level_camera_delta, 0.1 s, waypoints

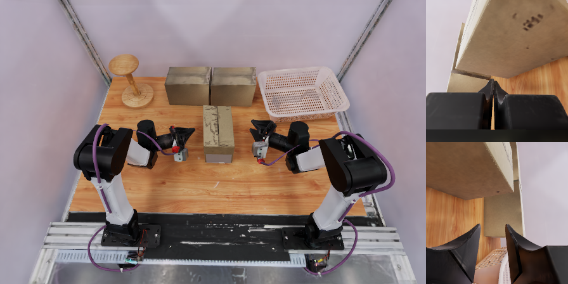R 143 740 504, -86 14 50, 4 -94 34, 39. L -96 766 504, 93 13 33, 4 89 -46, 0. Camera 859, -1 86 51, 100 2 0

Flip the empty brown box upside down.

R476511491532472495501 L502505498542512507500
